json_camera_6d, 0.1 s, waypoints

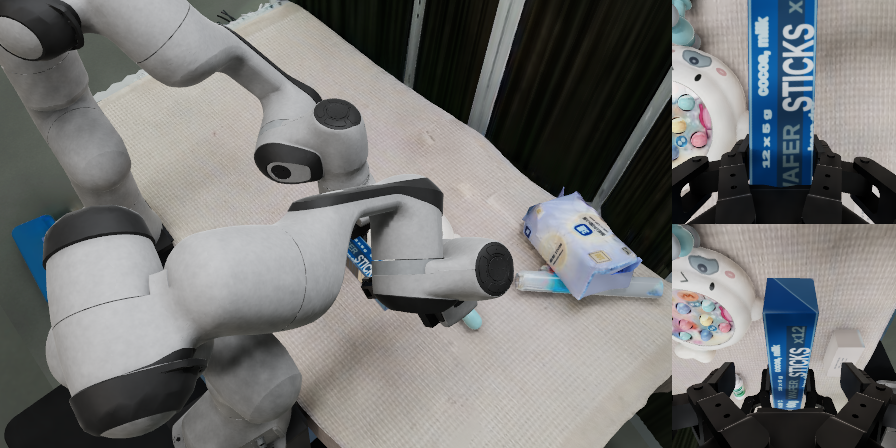R 90 79 1116, -35 7 94, -79 51 -33, 85. L 27 42 1204, 8 63 77, -79 51 -33, 42. Camera 1197, 0 -54 -84
{"right": {"position": [0.090, 0.079, 1.116], "rotation": [0.499, 0.857, 0.124, -0.794, 0.510, -0.331], "gripper": 0.085}, "left": {"position": [0.027, 0.042, 1.204], "rotation": [0.602, 0.586, -0.543, -0.795, 0.506, -0.334], "gripper": 0.042}}

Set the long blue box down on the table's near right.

{"right": {"position": [0.086, 0.079, 1.123], "rotation": [0.498, 0.858, 0.126, -0.794, 0.510, -0.331], "gripper": 0.066}, "left": {"position": [0.027, 0.042, 1.204], "rotation": [0.591, 0.591, -0.549, -0.803, 0.498, -0.328], "gripper": 0.042}}
